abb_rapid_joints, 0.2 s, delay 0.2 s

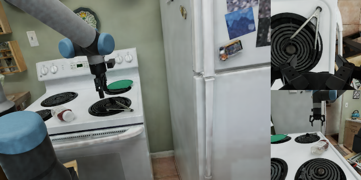R joints -218 -86 124 -128 -90 59, 430 -169 117, 1 0 -100, -99 14 -1, 85. Camera -404 -271 420, 93 -6 -35, -12 -98 -14
MoveAbsJ [-218.3,-86.3,123.6,-127.8,-89.9,59.5], vmax, fine, tool0;
g_MoveTo 84.9;

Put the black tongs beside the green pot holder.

MoveAbsJ [-220.1,-82.3,124.7,-132.5,-90.1,65.5], vmax, fine, tool0;
